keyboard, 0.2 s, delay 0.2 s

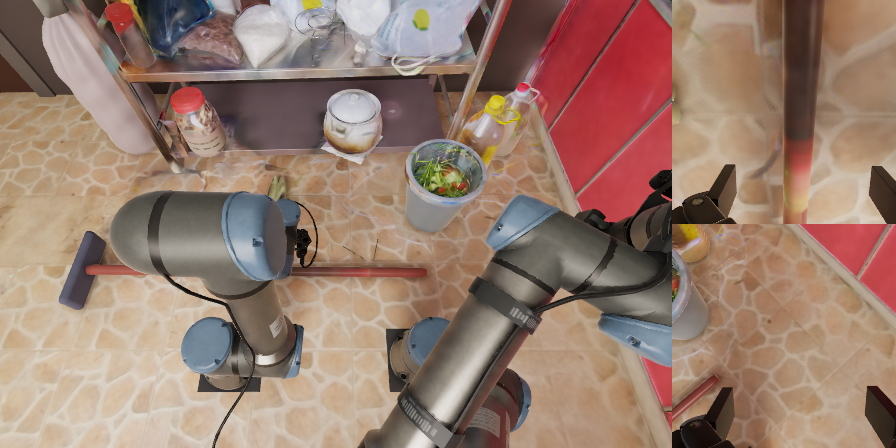R 465 558 269, 28 90 34, 75 2 -66, 87. L -229 1035 465, -31 95 1, 0 1 -100, 88. Camera 1165, -1 87 50, 100 1 0

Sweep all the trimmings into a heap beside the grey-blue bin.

L> a7 f19 x20
